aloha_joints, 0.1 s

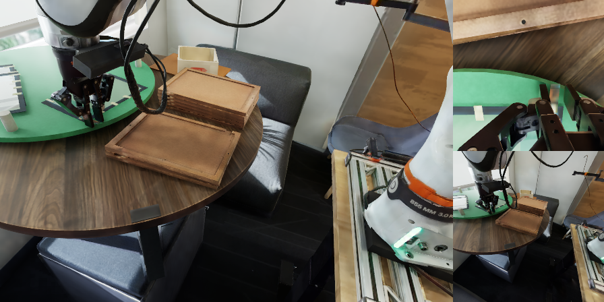R joints 6 39 5 -82 -5 122 17, 713 128 40, 0 0 -100, 8 100 0, 24. Camera 295 485 391, 21 -74 -65, -93 -36 12
[0.109, 0.686, 0.090, -1.429, -0.081, 2.130, 0.295, 0.27]

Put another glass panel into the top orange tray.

[0.109, 0.686, 0.090, -1.429, -0.081, 2.132, 0.296, 0.27]
